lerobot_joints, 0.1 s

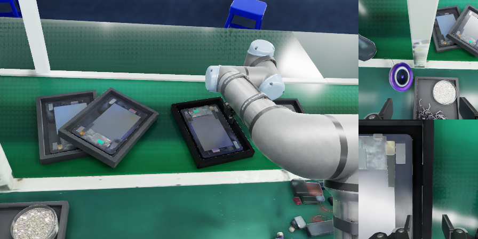R joints -90 -139 -63 -68 90 -13, 785 -417 47, 0 0 -100, 21 -98 0, 44. L joints -44 -53 -110 -87 71 41, 368 343 430, 46 1 -89, 3 -100 0, 88. Camera 1 1 864, 68 -17 -71, -12 -98 12
{"right_j1.pos": -90.2, "right_j2.pos": -139.0, "right_j3.pos": -62.6, "right_j4.pos": -68.5, "right_j5.pos": 89.9, "right_j6.pos": -13.0, "right_grip.pos": 50, "left_j1.pos": -44.0, "left_j2.pos": -52.8, "left_j3.pos": -110.1, "left_j4.pos": -86.6, "left_j5.pos": 71.1, "left_j6.pos": 40.8, "left_grip.pos": 100}

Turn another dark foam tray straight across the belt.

{"right_j1.pos": -90.3, "right_j2.pos": -140.1, "right_j3.pos": -63.1, "right_j4.pos": -67.2, "right_j5.pos": 89.9, "right_j6.pos": -12.9, "right_grip.pos": 50, "left_j1.pos": -44.0, "left_j2.pos": -52.8, "left_j3.pos": -110.1, "left_j4.pos": -86.6, "left_j5.pos": 71.1, "left_j6.pos": 40.8, "left_grip.pos": 100}
